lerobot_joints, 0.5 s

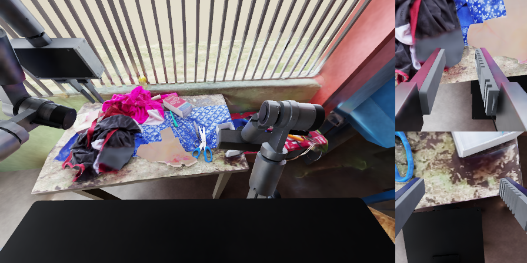R joints 135 -125 -96 -107 -42 136 -3, 423 -148 127, 27 -2 -96, -9 -100 -1, 57. L joints -166 -84 117 -102 -64 150 -67, 501 331 337, 15 0 -99, 0 -100 0, 23. Torso joints 648. Base. Head 0 52. Camera 145 0 610, 62 0 -78, -1 -100 0
{"right_j1.pos": 134.6, "right_j2.pos": -124.9, "right_j3.pos": -95.7, "right_j4.pos": -106.7, "right_j5.pos": -41.5, "right_j6.pos": 135.5, "right_j7.pos": -3.1, "right_grip.pos": 62, "left_j1.pos": -165.9, "left_j2.pos": -84.1, "left_j3.pos": 116.5, "left_j4.pos": -101.6, "left_j5.pos": -64.4, "left_j6.pos": 150.4, "left_j7.pos": -66.8, "left_grip.pos": 25, "t1.pos": 647.6, "forward.pos": 0.0, "left.pos": 0.0, "turn_left.pos": 0.0, "pan.pos": 0.0, "tilt.pos": 51.5}

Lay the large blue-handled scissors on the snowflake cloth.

{"right_j1.pos": 134.5, "right_j2.pos": -125.0, "right_j3.pos": -95.7, "right_j4.pos": -106.7, "right_j5.pos": -41.5, "right_j6.pos": 135.5, "right_j7.pos": -3.1, "right_grip.pos": 60, "left_j1.pos": -165.9, "left_j2.pos": -84.1, "left_j3.pos": 116.5, "left_j4.pos": -101.6, "left_j5.pos": -64.4, "left_j6.pos": 150.4, "left_j7.pos": -66.7, "left_grip.pos": 24, "t1.pos": 647.6, "forward.pos": 20.8, "left.pos": 12.9, "turn_left.pos": -0.2, "pan.pos": 0.0, "tilt.pos": 51.5}
